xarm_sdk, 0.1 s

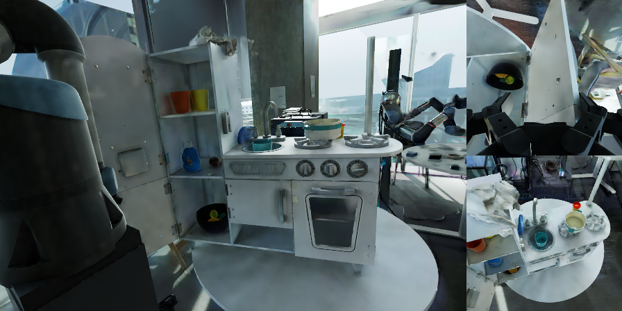R 235 412 353, 71 13 -70, -18 98 0, 80. Camera -83 -371 646, 77 59 -24, 58 -81 -10
arm.set_servo_cartesian([235.1, 411.8, 353.2, 179.8, 45.9, -169.8])
arm.set_gripper_position(801)

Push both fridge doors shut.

arm.set_servo_cartesian([226.5, 388.0, 353.1, 180.3, 45.5, -174.4])
arm.set_gripper_position(800)
